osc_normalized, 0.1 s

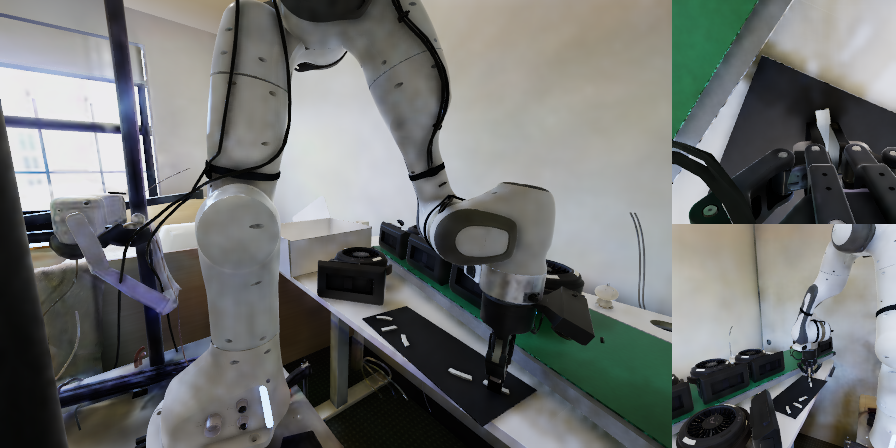R 380 -217 17, 0 0 -100, -93 -36 0, 11. Camera -75 -438 381, 48 85 -20, 87 -49 1

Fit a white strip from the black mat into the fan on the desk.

[0.002, -0.001, 0.001, 0.008, 0.002, -0.001, 0.99]
